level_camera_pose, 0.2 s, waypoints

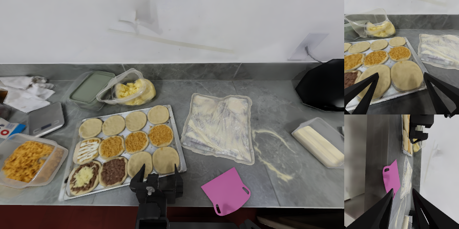R 189 426 -76, -40 32 86, -5 -94 33, 41. L -47 429 69, 0 38 93, 100 0 0, 99. Camera 493, -1 84 54, 100 1 0
R547606231460532586495406533041 L488607267500538593600500500099

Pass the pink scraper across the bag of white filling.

R546608231459534585490406533041
